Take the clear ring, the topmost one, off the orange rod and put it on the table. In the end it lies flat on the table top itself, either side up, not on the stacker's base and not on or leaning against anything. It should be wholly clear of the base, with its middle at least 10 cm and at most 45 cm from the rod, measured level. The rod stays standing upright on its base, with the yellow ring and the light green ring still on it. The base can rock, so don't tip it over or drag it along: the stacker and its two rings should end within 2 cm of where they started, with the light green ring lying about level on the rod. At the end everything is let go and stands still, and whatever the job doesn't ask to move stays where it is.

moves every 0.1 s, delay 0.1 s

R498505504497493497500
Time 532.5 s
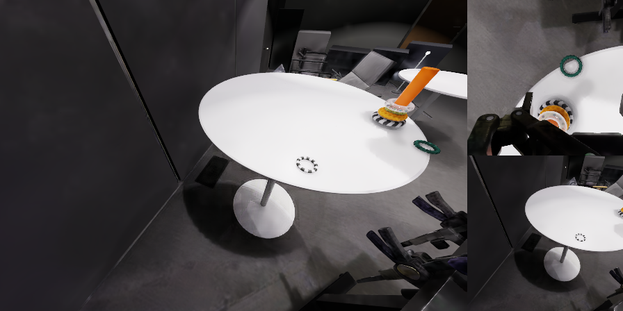C547 R657511341529596493409525466088e654412231

R496511508495486493500
R492518513492480490500
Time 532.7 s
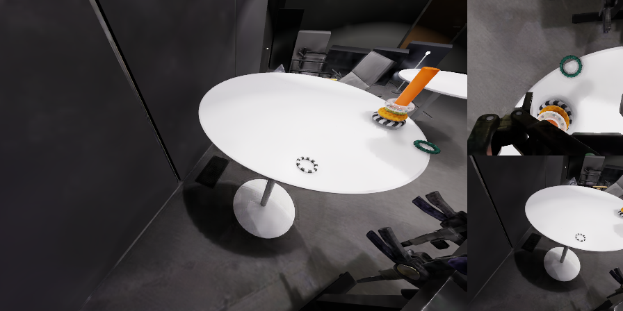C547 R657511341529595493410525463088e654412231

R488523519491478488500
R484524524491476488500
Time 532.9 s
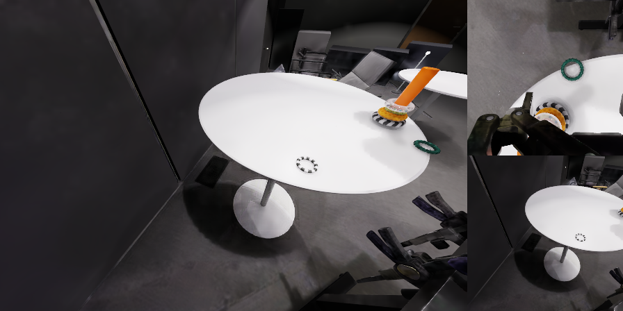C547 R656514341535593492416527454088e653412234

R483524528491476488500
R482523529491476488500
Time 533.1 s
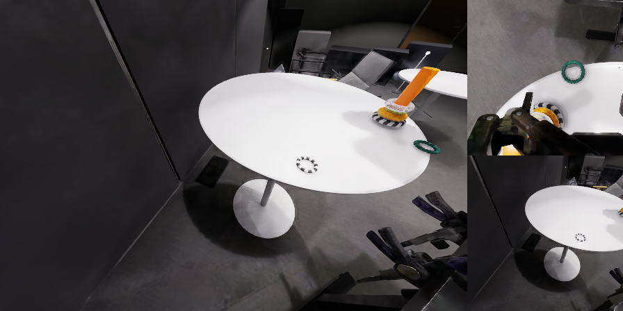C547 R653518343541591492423530443088e651412239

R482523530491476488500
R481522530491475488500
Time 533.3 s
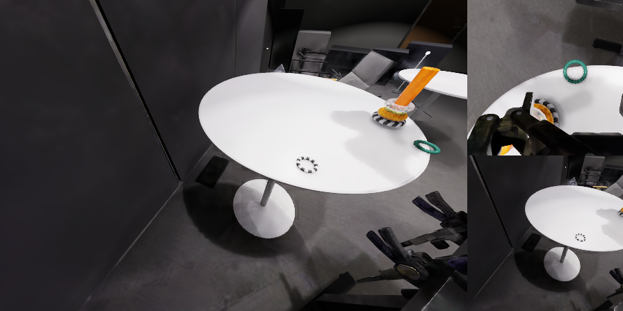C547 R650522346547588493432531433088e648414244

R481522530490475488500
R481522529490476488500
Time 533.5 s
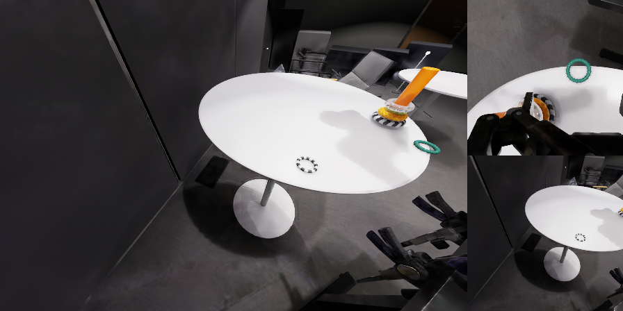C547 R647526349553585495443531424088e646415249

R480522529491476488500
R481522529491476488500
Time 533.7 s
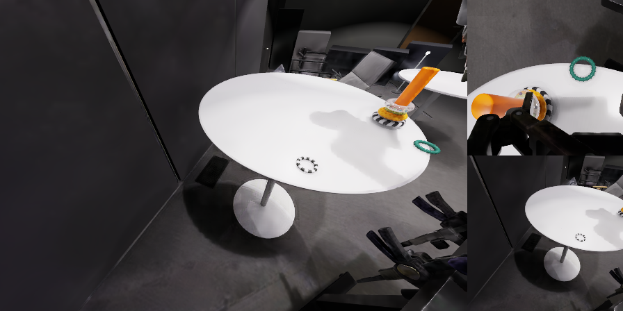C547 R645530352558581498454531416088e643417254

R481521529490476488500
R482522529490476488500
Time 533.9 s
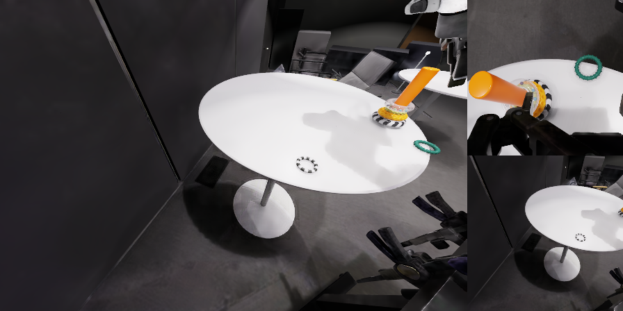C547 R642533355563578502466529410088e640419258

R483523530490476488500
R486524530491476488500
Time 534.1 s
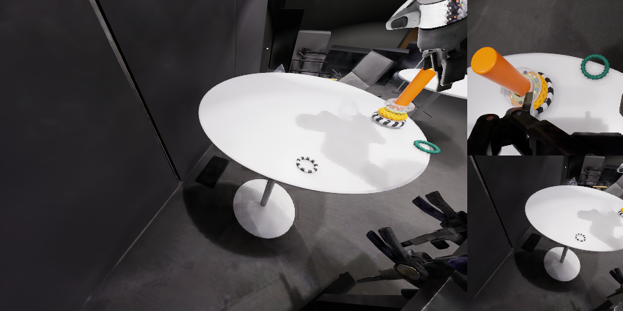C547 R639537358567574506479526406088e638421263

R487525530491477488500
R491527531491476488500
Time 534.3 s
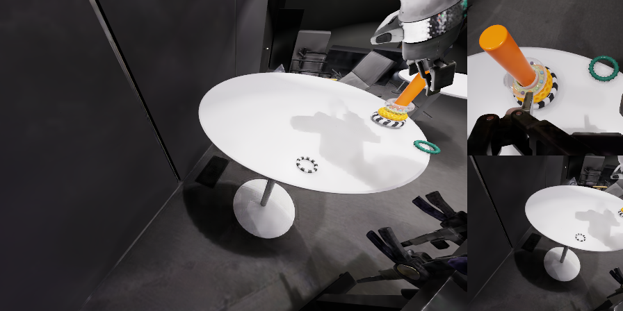C547 R637541361570570510492522403088e635424266

R494528531491476489500
R496520525493483492500
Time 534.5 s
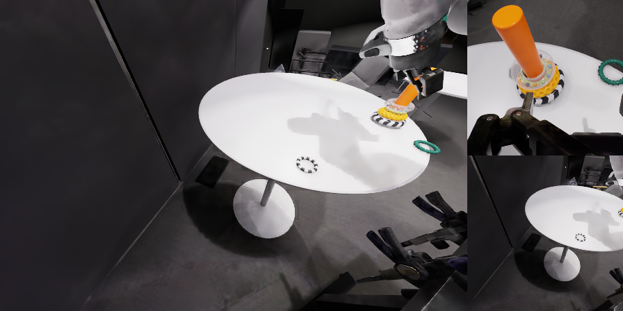C547 R636545364573566515505518402088e633427270

R501518523494484493500
R503514522494485493500
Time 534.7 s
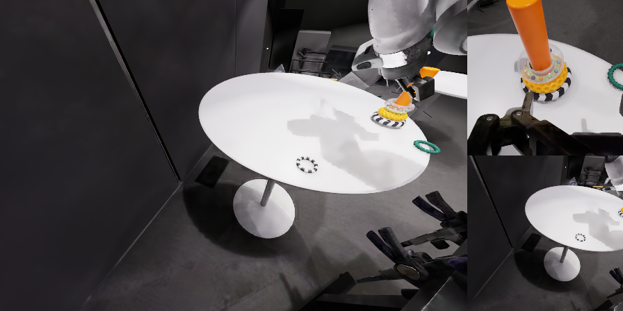C547 R636549366575564519514513402088e631429273

R505513522494485494500
R504509517496489496500
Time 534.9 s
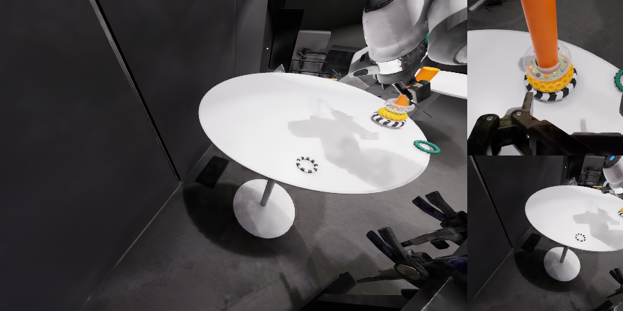C547 R637551368575562523521510403088e631430274

R506508516497490496500
R506506515497491497500
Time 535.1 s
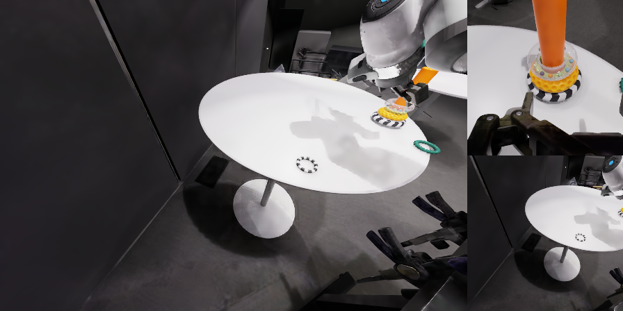C547 R638553370576560525526507404088e630432276

R507505514497491497500
R507505512497492497500
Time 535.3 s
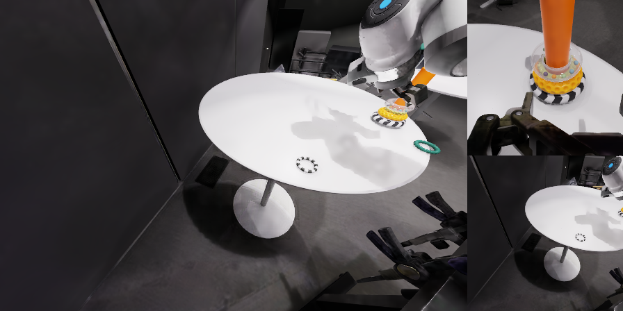C547 R639554371576559527530505405088e630432276

R507506511497492497500
R507506510497492498500
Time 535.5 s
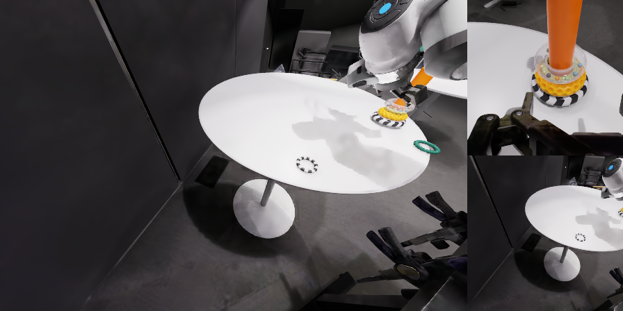C547 R639555372576558529533503406088e630433277

R507506509497492498500
R506504507498494499500
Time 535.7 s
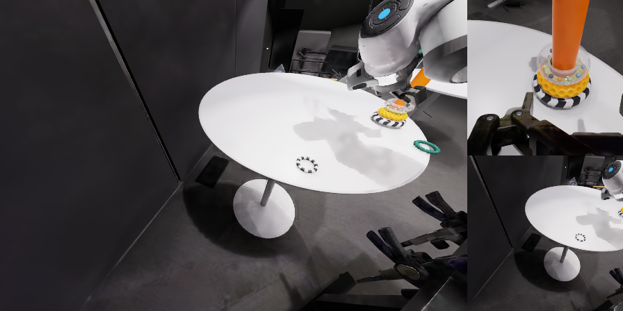C547 R640556373576557530536501407088e630433277

R504502505499496500500
R503500504
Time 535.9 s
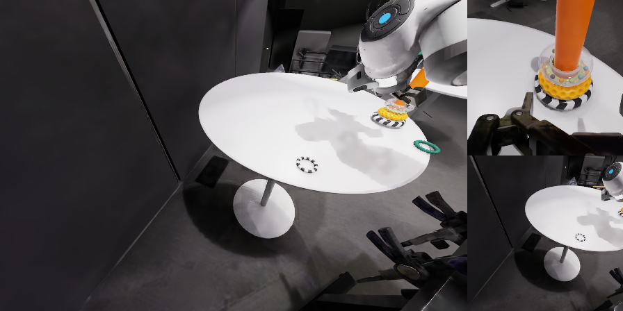C547 R641557374576557532538500408088e630434278

R502499504
R502499504
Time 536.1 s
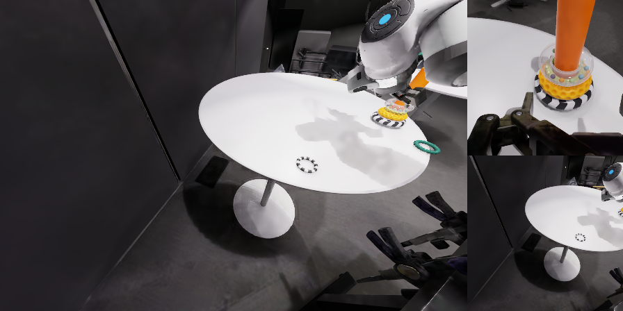C547 R641557374576557532539500408088e630434278

R502499504
R502499503
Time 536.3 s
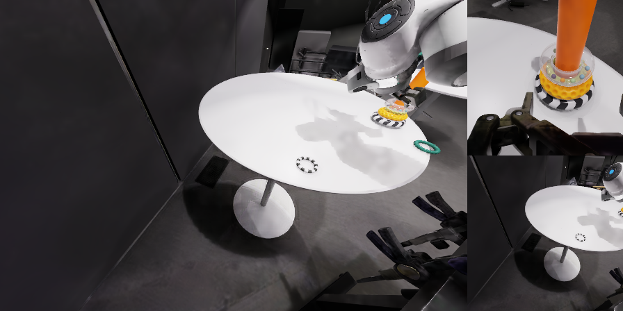C547 R641557374576557532539500408088e630434278

R502499501
hold
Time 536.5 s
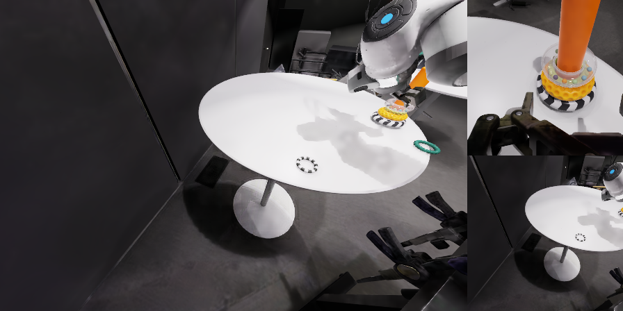C547 R641557375575557533540500408088e630434278

hold
R500498499
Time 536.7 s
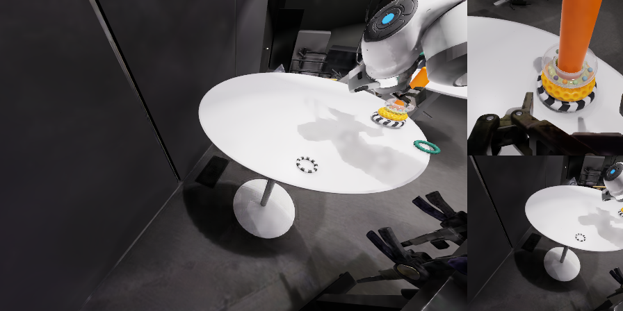C547 R642557375575558533540500408088e630434278

R500498499
R500498499
R500498499
R500498499
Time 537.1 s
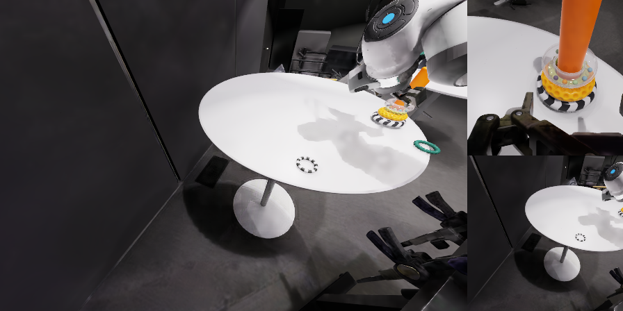C547 R642557375575558533540500408088e630433278

hold
hold
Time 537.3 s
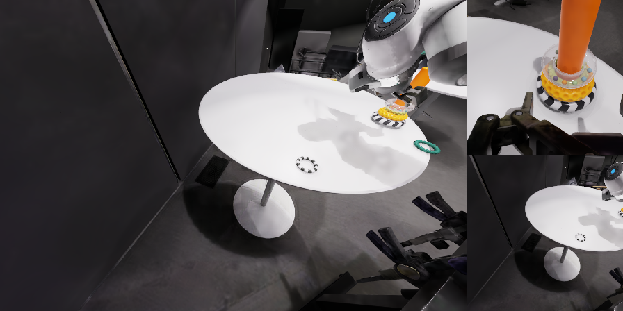C547 R642557375575558533540500408088e630433278

hold
hold
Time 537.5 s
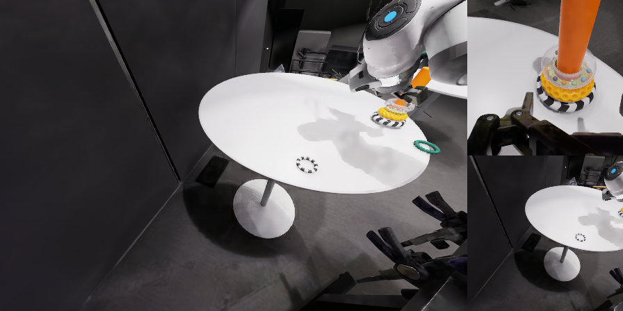C547 R642557375575558533540500408088e631433278

hold
R508508506500503500500
R518516511500506500500
R528522516500510500500
R533528520500512500500
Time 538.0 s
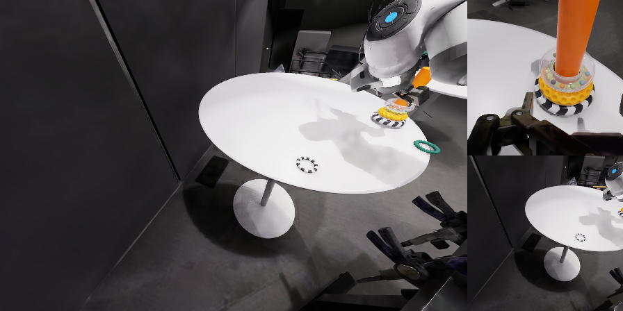C547 R644557375576557532539500408088e631434278

R523525518500510500500
R520523517500510501500
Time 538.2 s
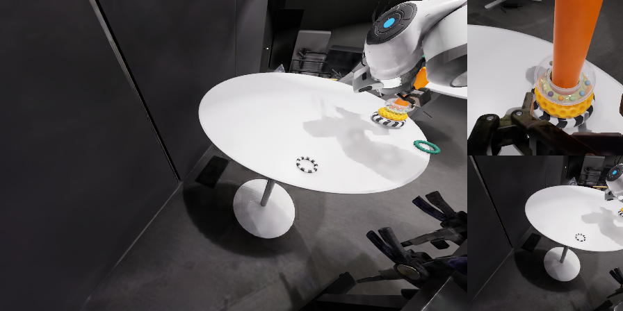C547 R650559377577557528534500406088e632436281

R518520514500509501500
R518517513500509501500
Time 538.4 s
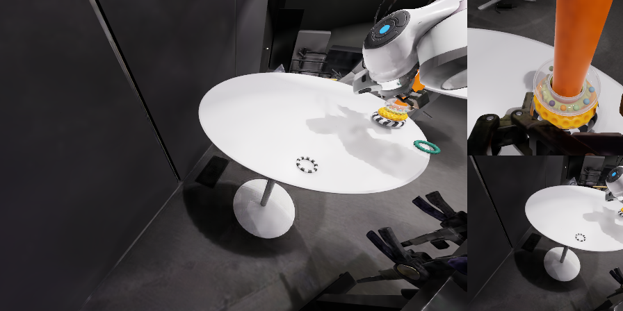C547 R654562378578557525531500405088e632438283

R513514510500507501500
R512512509500507500500
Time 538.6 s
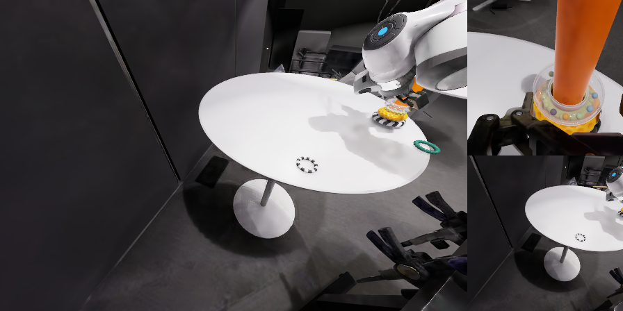C547 R657563379579557523528500404088e633439285

R510511508500506500500
R509511507500506500500
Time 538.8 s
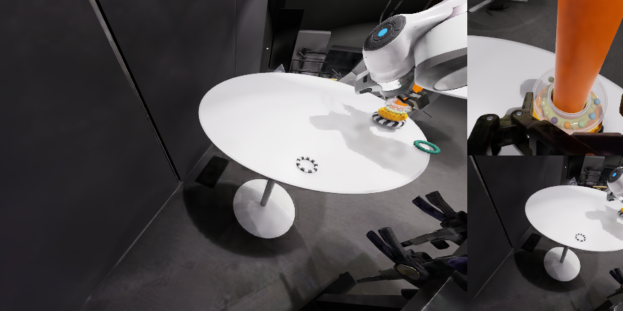C547 R659563380579557522526500404088e633440286

R509511507500506500500
R506510506499505500500
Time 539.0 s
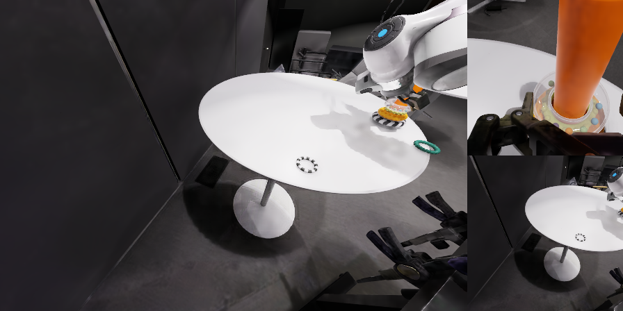C547 R660564381580557521525500403088e633441286

R506510506499505500500
R506509505499505500500
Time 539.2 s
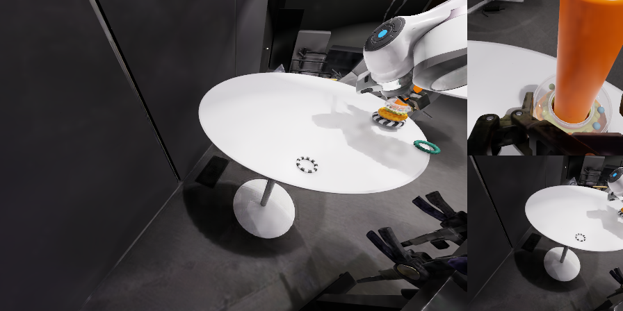C547 R662564381580557520524501403088e634441287

R508509505499505500500
R507509505499505500500
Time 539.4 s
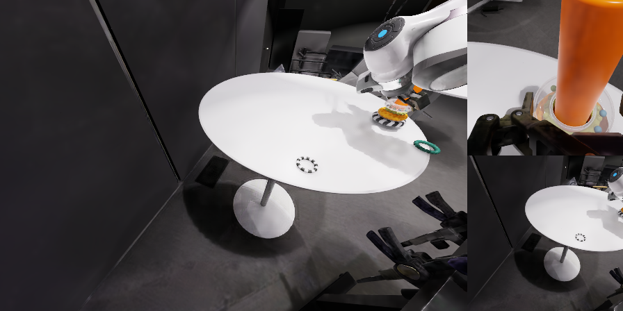C547 R662564381580557519523501403088e634441287

R505509504499504500500
R502509504499504500500
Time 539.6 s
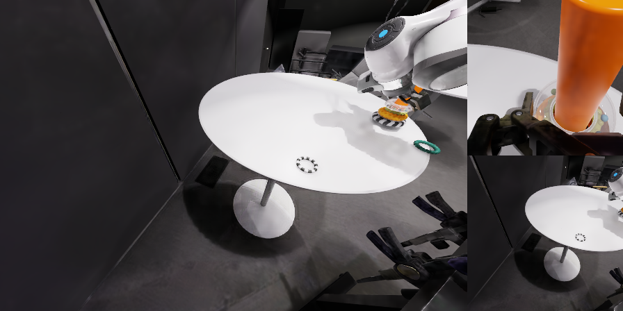C547 R664564381580557518522501402088e634442288

R500509503499503500500
R499508503
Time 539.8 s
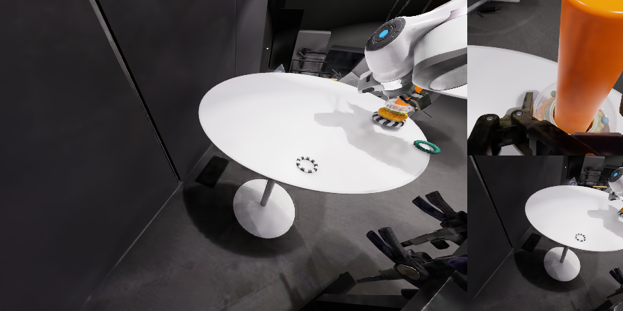C547 R664564381580557518521501402088e634442288

R499508503
R499507503
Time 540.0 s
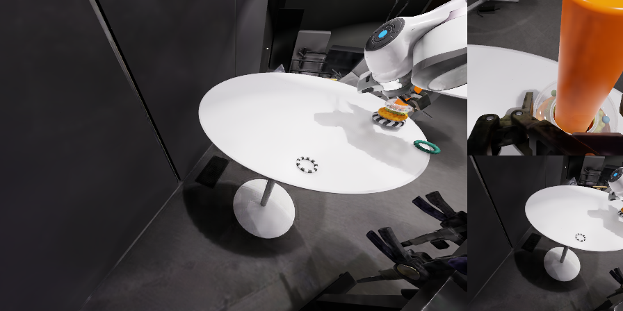C547 R664565382580558517521501402088e634442288

R500505503
R501502501
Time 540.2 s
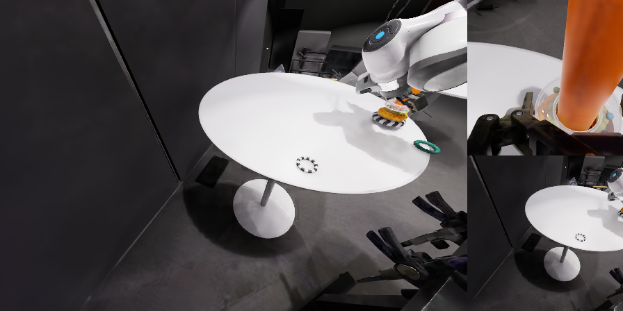C547 R664566382580558516520500402088e634444289

hold
R501497499
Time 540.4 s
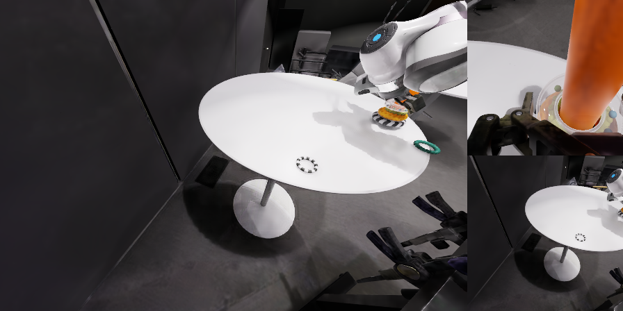C547 R664567383580558516519500402088e634445290

R500496499
R500497499
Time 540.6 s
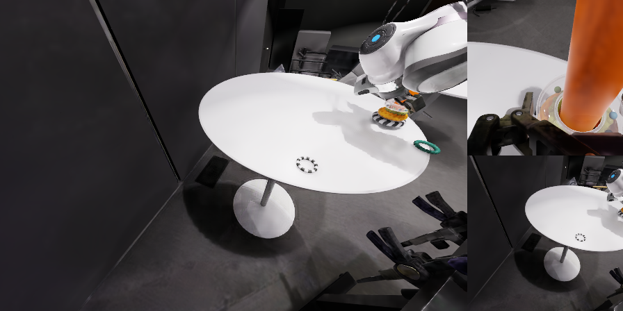C547 R664567383580557515519500402088e634445290

R499498498
R499498498
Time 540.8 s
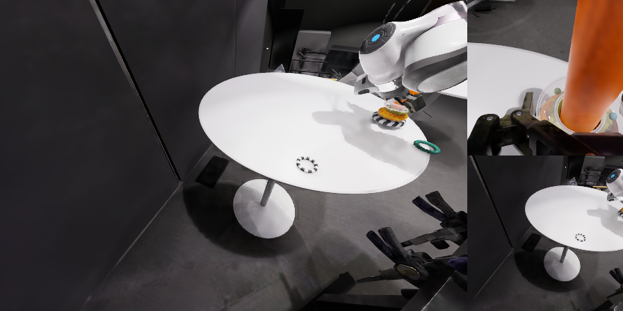C547 R664567383581557515519500402088e634445290

R499498498
R499498498
R499498498
R499498498500500500460
R499498498500500500460
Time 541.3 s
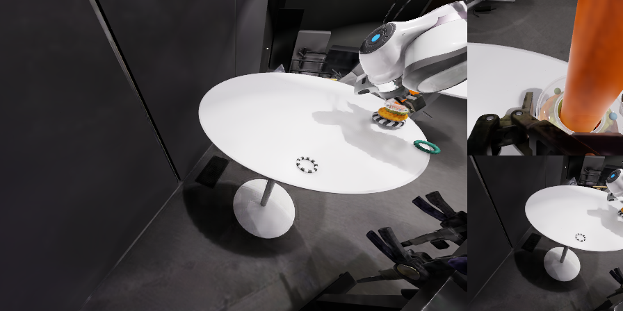C547 R664567383581557515519500402086e634445290

R499498498500500500460
R499499498500500500460
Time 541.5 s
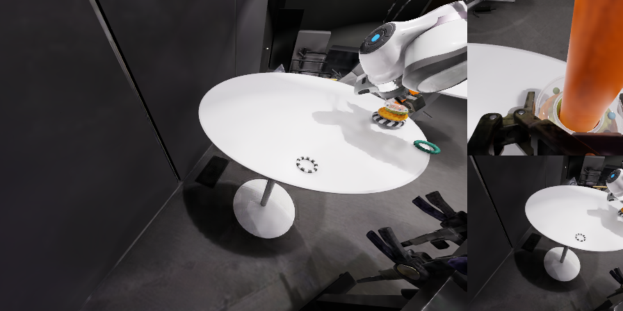C547 R664567383581557515519500402084e634445290

R499499498500500500460
hold
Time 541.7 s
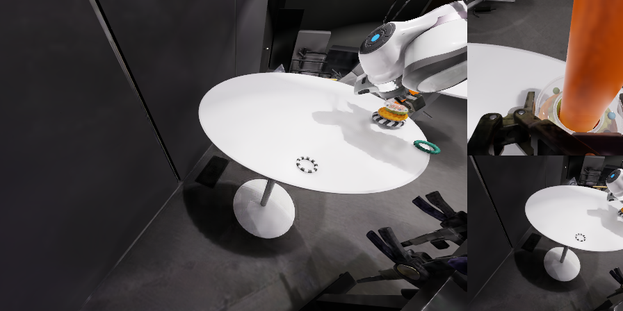C547 R664567383581557515519500402084e634445290

hold
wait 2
R501493499
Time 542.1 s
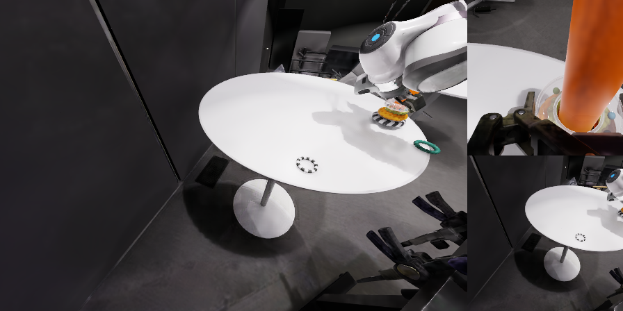C547 R664566382581557515519500402084e634444290

R501486500
R501474500
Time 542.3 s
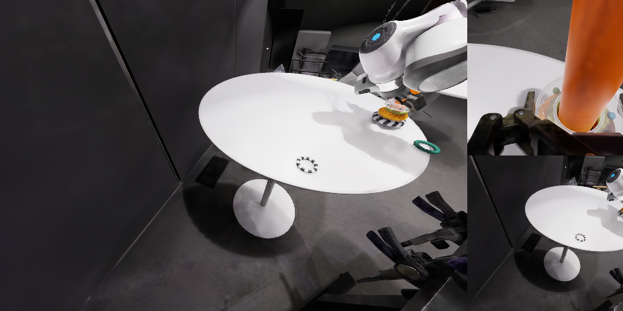C547 R664566382581557515519500402084e634444289

R501463500
R501457500
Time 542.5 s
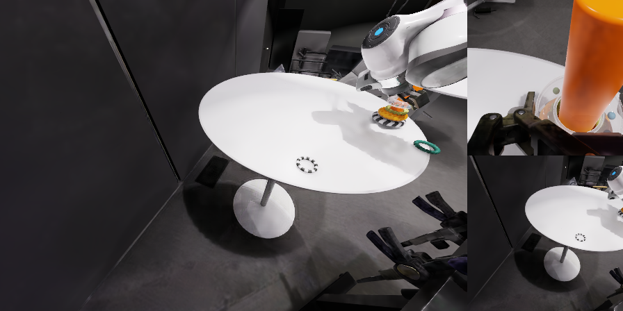C547 R664562383581557515519500402084e634442288

R501454499
R501454499
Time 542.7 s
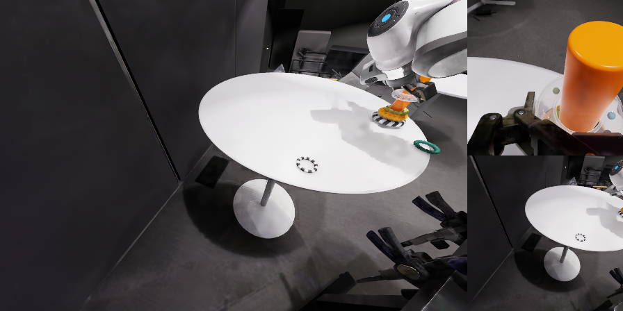C547 R664556383581557515518500402084e635439286

R501455499
R501455499
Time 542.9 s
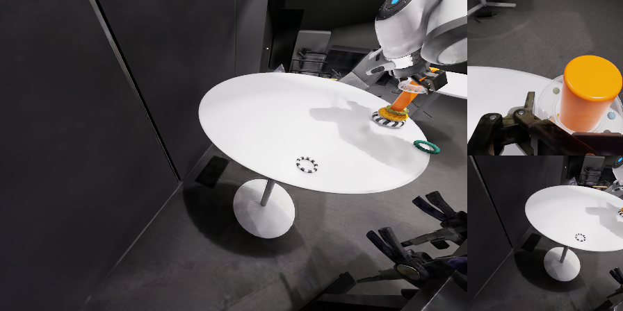C547 R664548383581557515518500402084e636436282

R501456499
R501456499
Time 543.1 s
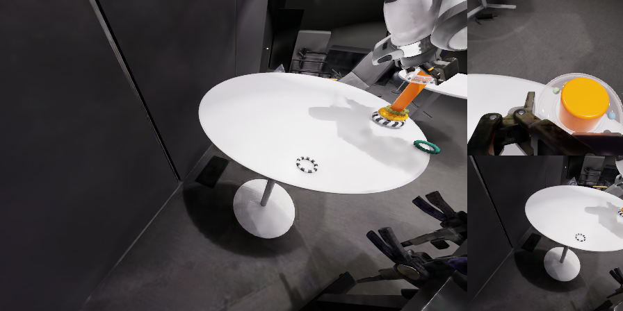C547 R664541383581557515518500402084e637433280

R501457500
R500470500
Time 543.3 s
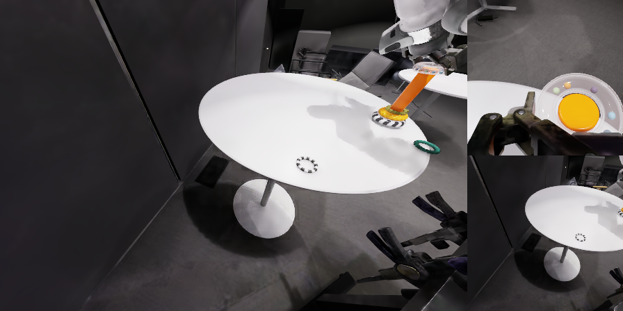C547 R665534383581557515518500402084e638430277

R500484500
R500496500
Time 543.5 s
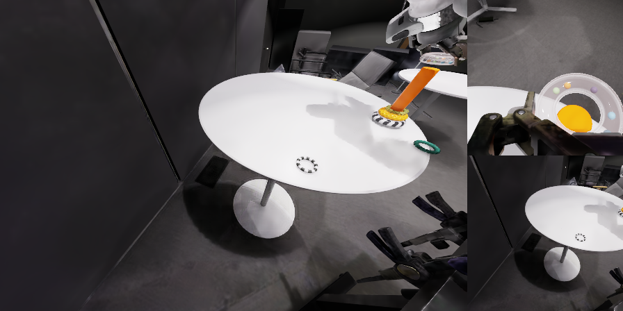C547 R665529383581557515518500402084e638428274

R500503500
R500504501
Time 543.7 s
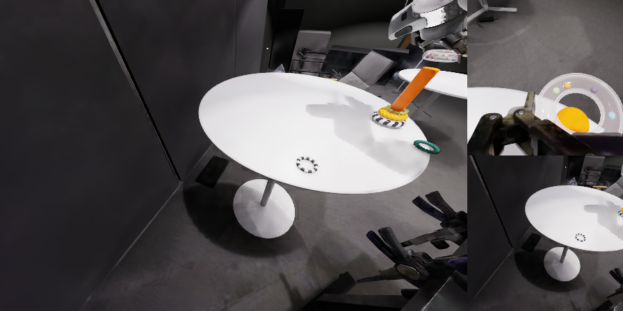C547 R665528383581557515519500402084e639428273

R500502502
R500501503
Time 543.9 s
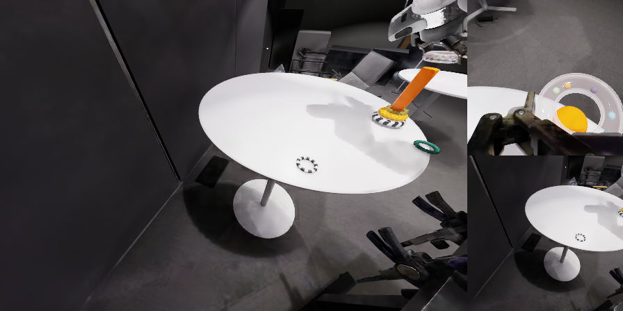C547 R665528382581557515519500402084e639428274

R500501503
R500501503
R500501503
R500501503
R500501503
R500501503
R500500504
R500500504
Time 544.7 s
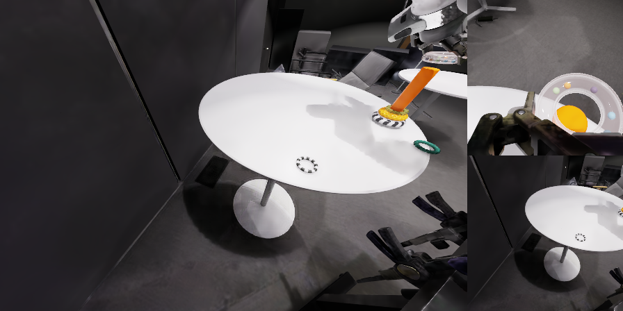C547 R665529382581557515519499402084e639428274

R500499503
hold
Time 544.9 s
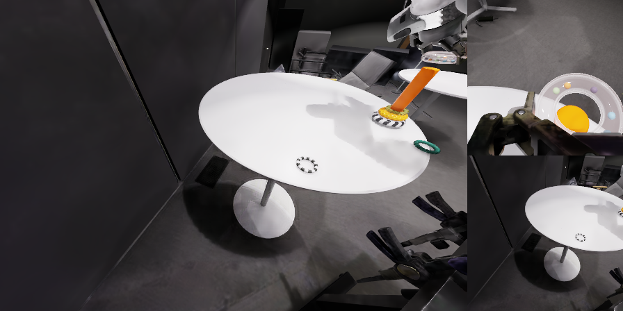C547 R664529383581557515519500402084e638428274

hold
hold
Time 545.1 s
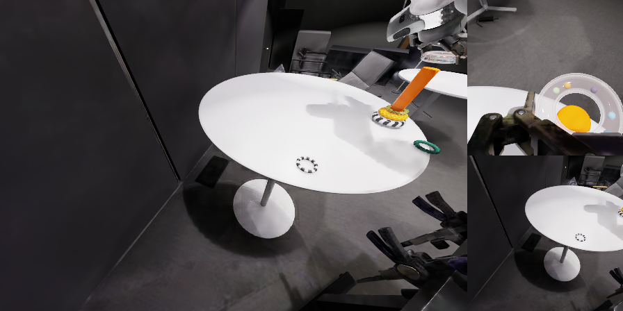C547 R664529383581557515519500402084e638428274

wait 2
R488500496
R475501493
R461502490
R452504487
